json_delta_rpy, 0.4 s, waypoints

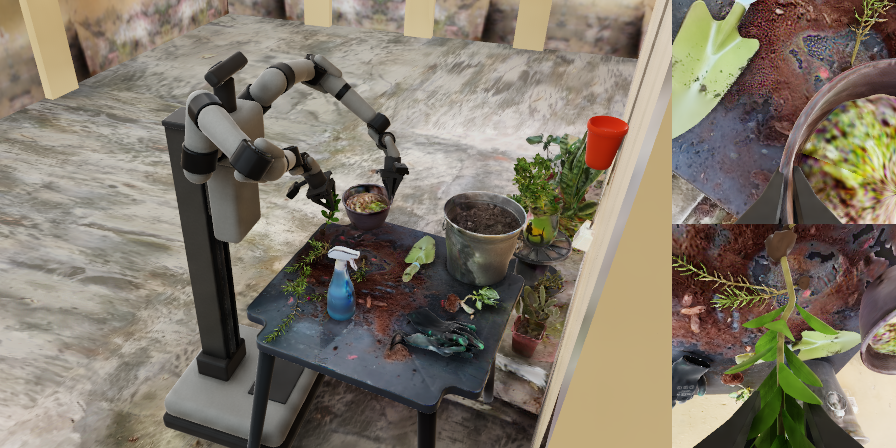R 273 73 253, 41 18 -89, -14 98 13, 25. L 401 313 166, 14 -55 -82, -88 -46 16, 5. Camera 807 -1468 1299, -26 78 -56, 95 32 0

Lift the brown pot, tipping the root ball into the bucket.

{"right": {"grip": 0.26}, "left": {"position": {"x": 61.2, "y": -16.0, "z": 158.1}, "rotation": {"roll": 9.7, "pitch": -10.9, "yaw": -5.9}, "grip": 0.00}}
